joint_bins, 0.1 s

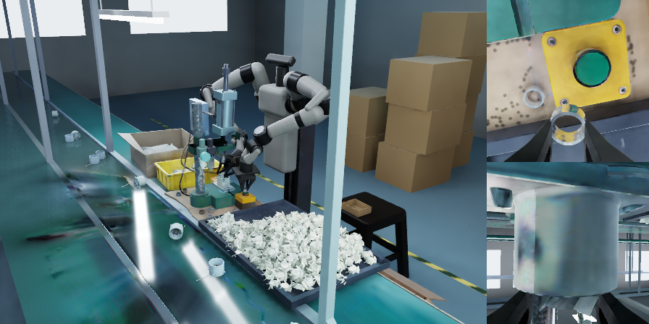R joints -63 33 -113 -120 -116 26 -72, 346 38 123, 86 21 -47, -25 97 -2, 41. L joints -59 75 -77 -124 -1 22 -56, 332 192 104, -4 -17 -98, -97 24 0, 20. Camera 1281 1545 823, -54 -77 -34, -82 57 0

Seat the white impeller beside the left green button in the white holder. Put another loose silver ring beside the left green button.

128 128 128 128 128 128 128 103 128 128 128 128 128 128 128 46
